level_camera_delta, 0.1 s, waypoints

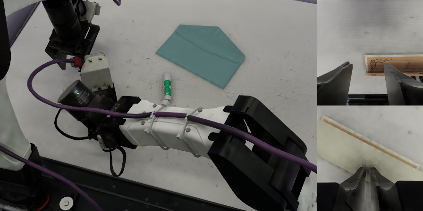R -133 667 400, -20 59 78, 97 0 25, 5. L -212 641 508, 2 100 8, 97 0 -25, 46. Camera 702, 0 86 52, 100 0 0

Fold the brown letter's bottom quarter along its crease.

R503513500500501499499 L474470547535510490499
